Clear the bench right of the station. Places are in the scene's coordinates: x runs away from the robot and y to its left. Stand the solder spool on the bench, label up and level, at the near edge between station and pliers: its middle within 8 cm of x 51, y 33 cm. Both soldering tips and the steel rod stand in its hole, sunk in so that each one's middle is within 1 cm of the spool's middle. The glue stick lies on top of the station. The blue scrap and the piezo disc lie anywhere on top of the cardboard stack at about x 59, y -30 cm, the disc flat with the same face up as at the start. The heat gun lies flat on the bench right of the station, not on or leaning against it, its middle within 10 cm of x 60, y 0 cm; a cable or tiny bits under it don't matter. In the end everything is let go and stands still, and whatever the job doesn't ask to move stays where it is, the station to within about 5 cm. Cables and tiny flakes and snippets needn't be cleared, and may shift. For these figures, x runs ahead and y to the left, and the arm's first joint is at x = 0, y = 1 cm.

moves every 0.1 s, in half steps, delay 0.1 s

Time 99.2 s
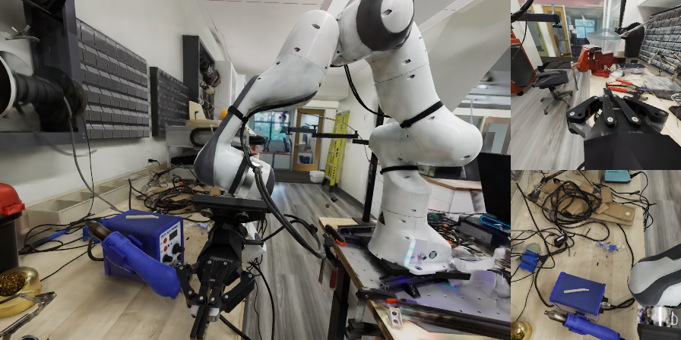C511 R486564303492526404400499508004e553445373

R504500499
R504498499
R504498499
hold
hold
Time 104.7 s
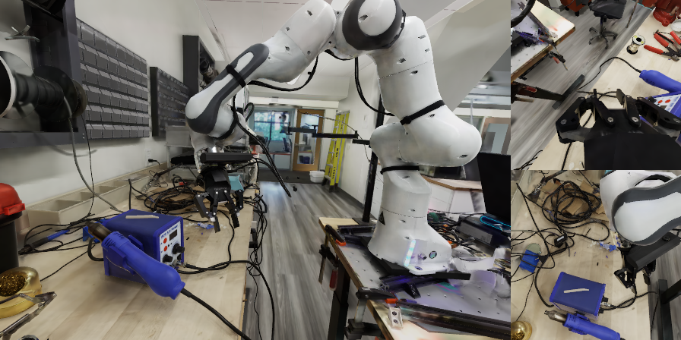C511 R486564375533581451419498442051e558438384

R463510596524472518500
R457512599525470520500
R453512600526470522500
R454510596525472520500
R449510595523472521500
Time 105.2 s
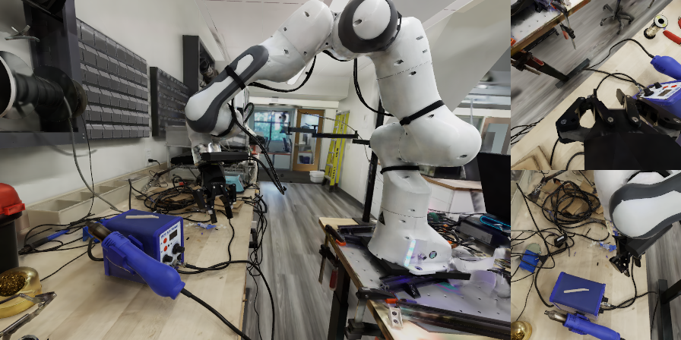C511 R480566391530590467429497429051e557439385

R446510597524470523500
R448510591523470521500
R447510594522470524500
R442510594522470524500
R443510591520470524500
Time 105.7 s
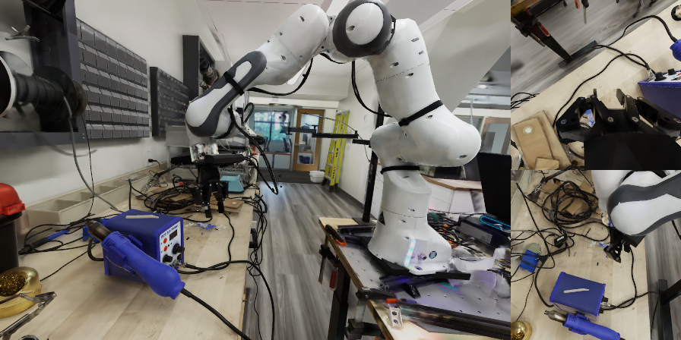C511 R472568405521596481442497419051e555441386

R442510587520470524500
R443510580518472523500
R447510572517474521500
R451508562515478518500
R464502544513484512500
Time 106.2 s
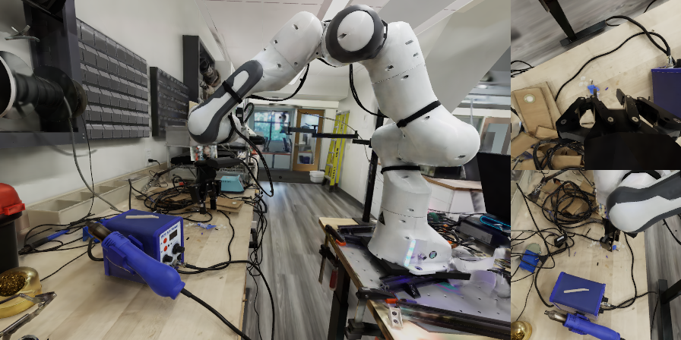C511 R463571418510599491455496411051e552443387

R470504538511486511500
R472504532511486511500
R475506534509486512500
R478506530508488510500
R479506528508488510500
